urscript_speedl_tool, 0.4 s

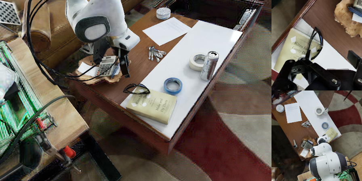R -98 568 560, 5 100 1, -7 -1 100, 84. Camera 725, -8 79 61, 99 10 0

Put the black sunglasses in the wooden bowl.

speedl(in_tool([-0.056, -0.041, 0.049, 0.03, 0.02, 0.29]), a=5)
rq_move(12)
